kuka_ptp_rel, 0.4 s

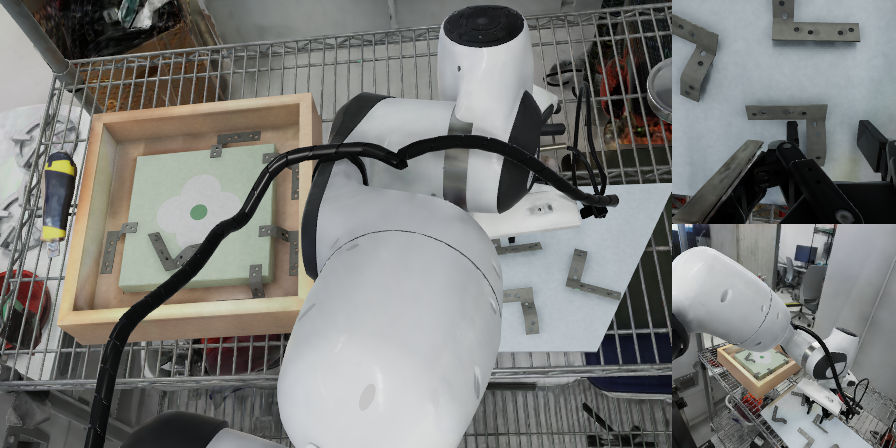R joints -25 67 12 -62 -18 122 -18, 699 -233 27, -12 -3 -99, -15 99 -1, 50. Camera 295 -207 866, 44 17 -88, 6 -98 -16

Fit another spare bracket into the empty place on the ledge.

PTP_REL {A1 -0.05, A2 0.02, A3 0.12, A4 0.02, A5 -0.13, A6 -0.03, A7 0.06}
GRIP(49.7)
